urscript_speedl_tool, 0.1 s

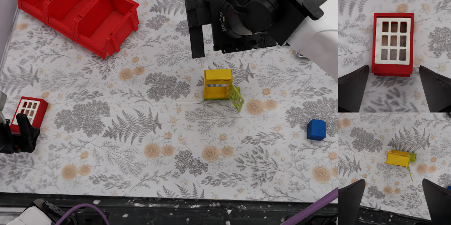R 64 466 325, -14 83 54, 98 6 16, 90. L -440 665 239, 7 61 79, 99 5 -13, 83. Camera 705, -8 92 37, 100 8 0

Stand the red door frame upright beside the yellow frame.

speedl(in_tool([0.000, 0.000, 0.000, 0.00, 0.00, 0.00]), a=5) # right
rq_move(0) # right
speedl(in_tool([-0.009, -0.002, 0.029, -0.11, -0.06, -0.05]), a=5) # left
rq_move(22) # left
